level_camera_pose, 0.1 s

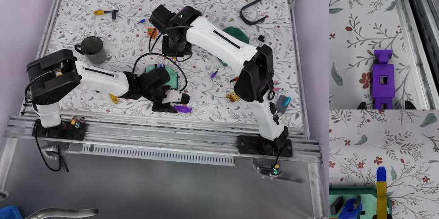R 47 736 469, 1 97 26, 100 0 -4, 8. L 47 829 280, 68 71 -16, -23 0 -97, 37. Camera 854, 0 95 31, 100 -1 0
R512684367501597526600500496008 L512707320568571484477500403037

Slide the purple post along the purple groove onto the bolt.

R512684367501597526600500496000 L514708320569571484478500403037
